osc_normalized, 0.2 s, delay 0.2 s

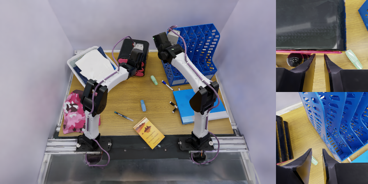R 480 -143 273, 77 -33 -54, -39 -92 0, 20. L 496 39 164, 83 -16 -53, -18 -98 2, 17. Camera -170 42 962, 49 0 -87, -1 -100 0

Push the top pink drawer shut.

[0.000, 0.000, 0.000, 0.000, 0.000, 0.000, 0.53, -0.147, 0.009, 0.015, -0.016, -0.011, -0.022, 0.63]
